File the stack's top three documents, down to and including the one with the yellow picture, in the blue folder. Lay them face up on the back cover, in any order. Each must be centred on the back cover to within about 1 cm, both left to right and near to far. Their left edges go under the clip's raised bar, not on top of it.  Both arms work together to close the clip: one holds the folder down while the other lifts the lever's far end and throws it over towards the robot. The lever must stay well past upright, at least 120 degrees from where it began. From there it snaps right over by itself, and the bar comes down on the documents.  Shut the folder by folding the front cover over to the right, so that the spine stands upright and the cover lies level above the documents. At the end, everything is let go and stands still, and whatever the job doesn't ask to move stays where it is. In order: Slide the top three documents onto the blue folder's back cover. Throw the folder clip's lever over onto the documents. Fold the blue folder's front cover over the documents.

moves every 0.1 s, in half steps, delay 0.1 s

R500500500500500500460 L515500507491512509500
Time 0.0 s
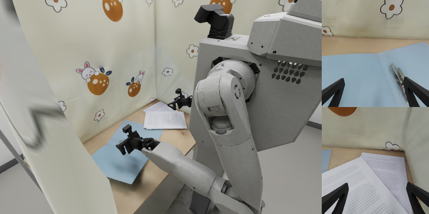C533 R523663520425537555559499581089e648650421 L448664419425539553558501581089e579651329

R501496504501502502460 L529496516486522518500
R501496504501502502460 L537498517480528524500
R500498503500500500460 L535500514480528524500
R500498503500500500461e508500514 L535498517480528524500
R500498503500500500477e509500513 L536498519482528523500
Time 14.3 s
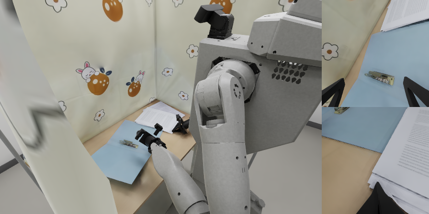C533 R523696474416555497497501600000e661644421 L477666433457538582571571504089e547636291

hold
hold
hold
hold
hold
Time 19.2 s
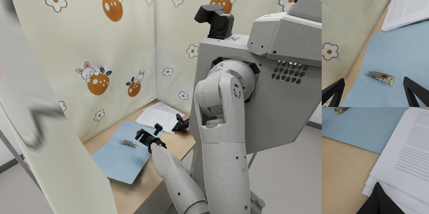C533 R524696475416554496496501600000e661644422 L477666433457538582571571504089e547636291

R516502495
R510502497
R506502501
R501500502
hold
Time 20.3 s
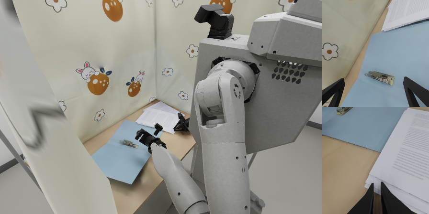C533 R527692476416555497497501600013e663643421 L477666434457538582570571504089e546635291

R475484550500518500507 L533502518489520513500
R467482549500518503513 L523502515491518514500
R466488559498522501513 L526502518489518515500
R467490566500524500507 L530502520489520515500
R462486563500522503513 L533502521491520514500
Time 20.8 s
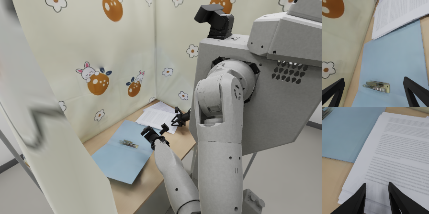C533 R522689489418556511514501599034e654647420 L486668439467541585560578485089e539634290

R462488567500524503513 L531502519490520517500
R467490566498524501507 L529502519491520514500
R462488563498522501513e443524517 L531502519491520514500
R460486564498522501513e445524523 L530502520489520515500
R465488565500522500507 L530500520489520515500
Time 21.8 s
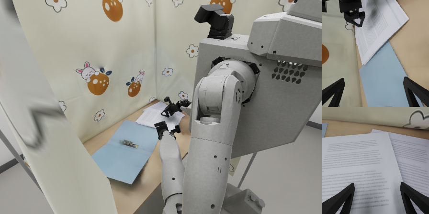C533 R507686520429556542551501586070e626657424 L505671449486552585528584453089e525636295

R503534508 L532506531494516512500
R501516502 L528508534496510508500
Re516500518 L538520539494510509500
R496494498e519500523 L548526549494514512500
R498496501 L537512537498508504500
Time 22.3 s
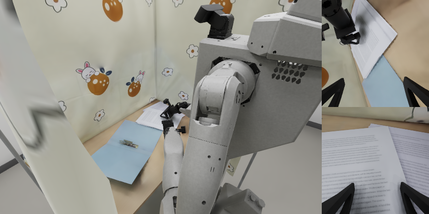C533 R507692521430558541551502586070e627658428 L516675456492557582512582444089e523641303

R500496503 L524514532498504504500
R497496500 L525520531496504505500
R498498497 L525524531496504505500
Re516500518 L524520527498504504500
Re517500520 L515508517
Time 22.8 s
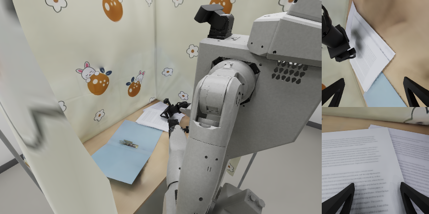C533 R507691522430557542552501586070e629658430 L523680464494559580505581441089e525647311

L505510511500498500500
R505500506 L507514510
L507518510498496501500
L507514510
L509512509500496500500
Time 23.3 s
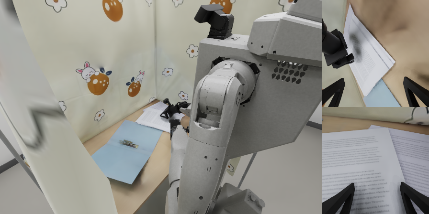C533 R507691522429557541551501586070e631658432 L526683467493559580505580441089e527649314

Re511500515 L508514507
Re511500515 L506512508
L506510505500498497500
L504506502
hold
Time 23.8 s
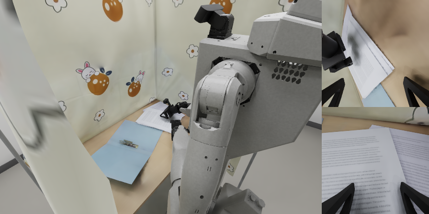C533 R507691521429557541551501586070e632658433 L527686468492559580506580441089e529650316

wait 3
R500506500
R500512500
R500514500
R500516500
R501518502
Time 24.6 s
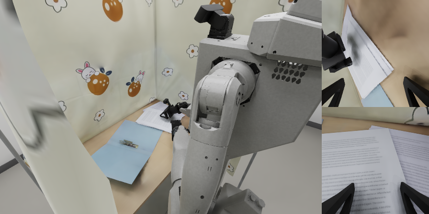C533 R506692522429557542551501586070e632658433 L527686468492560580506580441089e530650316

R500514500
R502514499
R502516499
R502520499
R500522497
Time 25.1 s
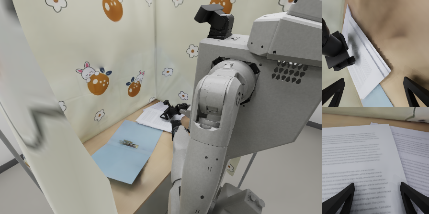C533 R506694522428556542551501586070e632658434 L527686468492560580506580441089e530650316

R506522495
R513522491498498497500e518498507
R500500500500500500500
R500500500
hold
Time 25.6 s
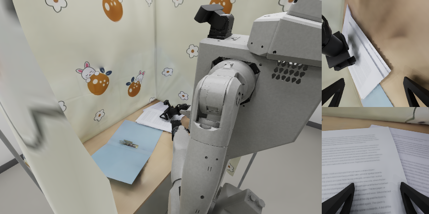C533 R506694522427554542551502586070e633658435 L527686468492560580506580441089e530650316

R502504499
R502504499
R502504499
R502504499
R502504499
R505506496
R508508494
R514506492500498500500
R519506489
R521506487500496500500
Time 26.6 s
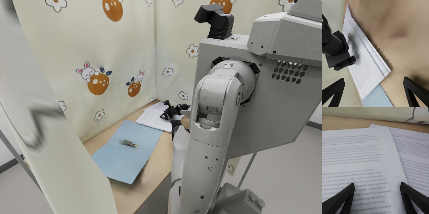C533 R507694522427554542551501586070e634657434 L527686468492560580506580441089e530650316

R517506493
R515506494
R517506493499498498500
R517508490
R514508492
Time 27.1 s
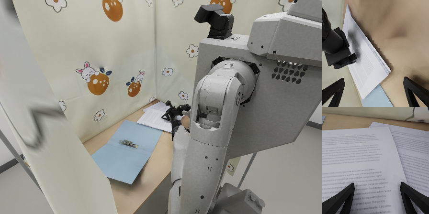C533 R510694520427554541550501587070e637656433 L527686468492560580506580441089e530650316

R508508494
R506506498
R506508498
R505508496
R506506498
R506506498
R504506499
R502504499
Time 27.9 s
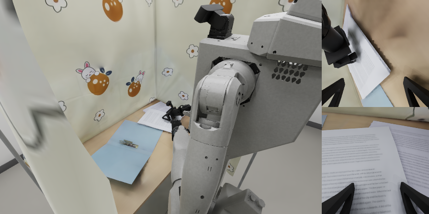C533 R511694519426554541549501587070e639656433 L527686468492560580506580441089e530650316

R502504499
R502504499
R502504499 L498502507
L495502511
L494502512
L492500513
L491502514
L492502513
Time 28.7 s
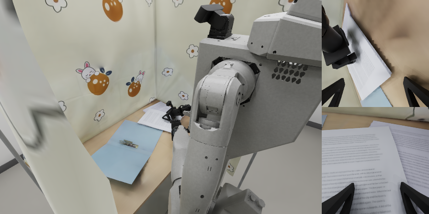C533 R511694519426554541549501587070e639656433 L527687470492560580507580441089e530651317

L494502512
L495502514
L496504508
L498504504
L498504501
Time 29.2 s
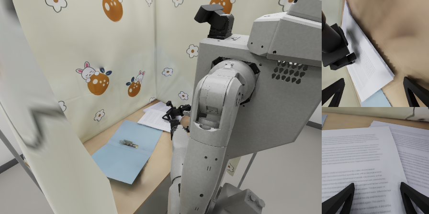C533 R511694519426554541549501587070e639656433 L526688472492560580507580441089e530652320

L498506501
L498506501
L500506503
L500506503
L498508501
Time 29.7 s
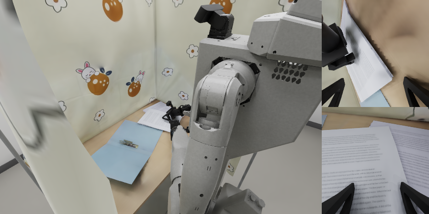C533 R511694519426554541549501587070e639656433 L526689472492559580507580441089e530652320

L498510501
L500512500
L500500500
L500500500500500500500
hold
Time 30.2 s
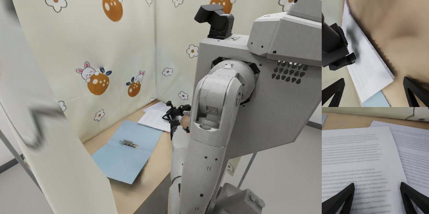C533 R511694519426554541549501587070e639656433 L526689473491559581507581442089e530652320

hold
L500498503
L500498503497500502500
L496498508
L494498509
L494498512
L494498512
L494498512
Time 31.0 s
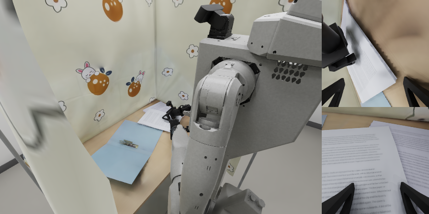C533 R511694519426554541549501587070e639656433 L525689474491559580507580441089e530653322

L495500511
L495500511
L498500511
L498498511
L498500511
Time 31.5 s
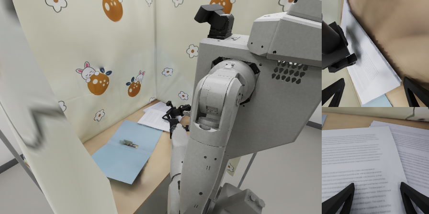C533 R511694519426554541549501587070e639656433 L525689476491560579507580440089e530653324

L500500500
L500500500500500500500
L499500498
hold
L500498500
L500496500503502500500
L500496503
L499496506
L499496508
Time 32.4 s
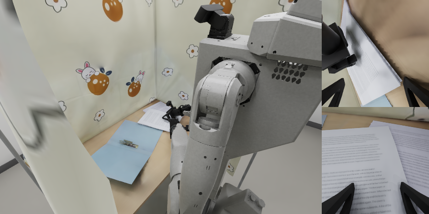C533 R511694519426554541549501587070e639656433 L525689476492560579507580440089e530653324

L499498508
L499498508
L500500500
hold
L500498500
hold
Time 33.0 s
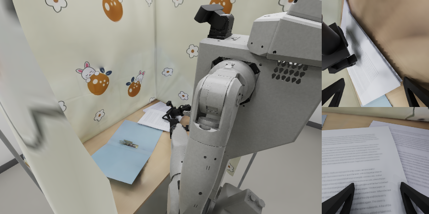C533 R511694519426554541549501587070e639656433 L525689476492560579507580440089e530653324

hold
L499498498
hold
R502504499496498501500 L499498498
R502504499494498502500 L498498497
R502504499492500503500 L499498496
R500502500494500505500 L501500494
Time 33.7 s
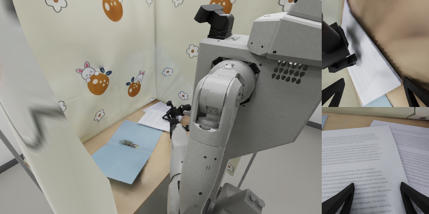C533 R511694519425554539548504587070e639656433 L525689476492560580507580441089e530653324

L502500496
L502500499
hold
hold
L502502499
R500502500500500500500 L503502500
R500504500502500499500 L504502499
L506504501
L504504499
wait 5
L498502501
L497502502
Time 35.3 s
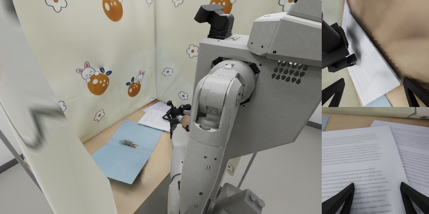C533 R511694519425554538548505588070e639656433 L525689476492559580507580441089e530653323

L495500504
L495500504
L492500503
L492502503
L492502503
L491502504
L500500500
L500500500
hold
L496498501
L497498502
L496496505
L497496502503498500500
L497494502507498502500
L498494501510500500500
L497492502511500502500
L500494500511500502500
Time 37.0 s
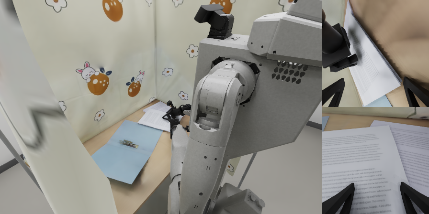C533 R511694519425554538548505588070e639656433 L526689476492557582506582444089e530653322

L499494498511500502500
L499494498513500501500
L499494498513500501500
L497494500511500502500
L497494500511500502500
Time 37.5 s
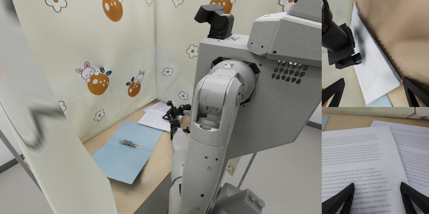C533 R511694519425554538548505588070e639656433 L526688475491549587506587451089e531652319

L499494498514500502500
L499490498517500503500
L497490500518500501500
L497492500517500503500
L496490498518500501500
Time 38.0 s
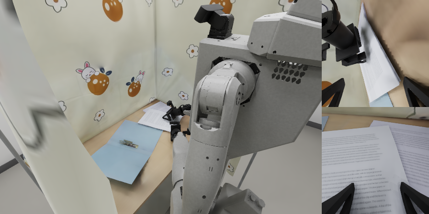C533 R511694519425554538548505588070e639656433 L526688474491538592505592462089e532651316

L496490498517500503500
L494488499517500503500
L494488499517498503500
L496490501513498501500
L497494502
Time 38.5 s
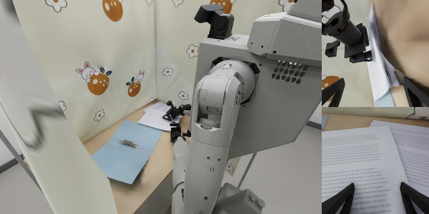C533 R511694519425554538548505588070e639656433 L526686473490526596503597475089e533650314

L500496503
L500496503
hold
hold
hold
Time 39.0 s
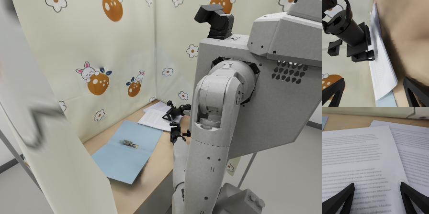C533 R511694519425554538548505588070e639656433 L525686474490524597503597476089e534650314

hold
hold
hold
hold
hold
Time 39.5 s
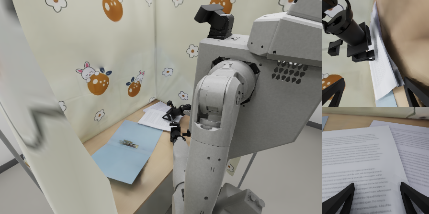C533 R511694519425554538548505588070e639656433 L525686474490524597503597476089e534650315

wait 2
L498500514
L497498527
L495496541
L491496546498500501500
L491498549
